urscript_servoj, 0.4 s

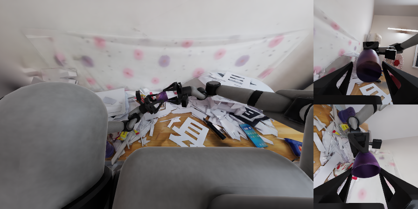R joints -47 52 -56 -100 -31 -50 -3, 453 2 264, 3 96 -27, 17 26 95, 67. L joints -35 52 -78 -97 85 -54 -57, 444 36 252, 27 -84 48, -96 -17 23, 76. Torso joints 600. Base. Camera 62 58 588, 70 0 -71, 0 -100 1
servoj([-0.8237, 0.9016, -0.9719, -1.7415, -0.5382, -0.8776, -0.0610]) # right
rq_move(64) # right
servoj([-0.6099, 0.9132, -1.3535, -1.7008, 1.4876, -0.9363, -0.9948]) # left
rq_move(39) # left
set_torso([0.600])
set_base([0.000, 0.000, 0.0000])

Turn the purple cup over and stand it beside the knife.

servoj([-0.8226, 0.9026, -0.9641, -1.7389, -0.5383, -0.8904, -0.0610]) # right
rq_move(101) # right
servoj([-0.6113, 0.9182, -1.3535, -1.7008, 1.4881, -0.9363, -0.9994]) # left
rq_move(30) # left
set_base([0.000, 0.000, -0.0003])
